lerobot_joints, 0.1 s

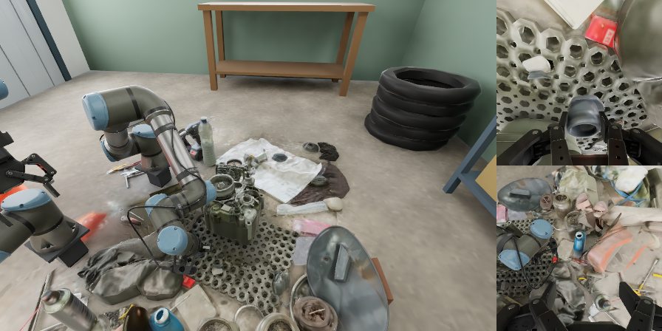R joints -73 -55 -112 -78 84 15, 374 -328 547, 47 1 -88, 0 -100 -1, 87. L joints -117 -133 -84 -73 109 39, 520 -42 97, -17 42 -89, -93 -36 0, 46. Camera 932 -418 926, -35 71 -61, 90 45 0
{"right_j1.pos": -73.5, "right_j2.pos": -54.6, "right_j3.pos": -111.9, "right_j4.pos": -77.7, "right_j5.pos": 84.0, "right_j6.pos": 15.3, "right_grip.pos": 99, "left_j1.pos": -116.7, "left_j2.pos": -133.4, "left_j3.pos": -84.4, "left_j4.pos": -73.3, "left_j5.pos": 109.2, "left_j6.pos": 38.7, "left_grip.pos": 52}

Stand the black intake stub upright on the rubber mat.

{"right_j1.pos": -73.5, "right_j2.pos": -54.6, "right_j3.pos": -111.9, "right_j4.pos": -77.7, "right_j5.pos": 84.0, "right_j6.pos": 15.3, "right_grip.pos": 99, "left_j1.pos": -116.2, "left_j2.pos": -136.9, "left_j3.pos": -84.1, "left_j4.pos": -70.2, "left_j5.pos": 109.4, "left_j6.pos": 39.2, "left_grip.pos": 6}
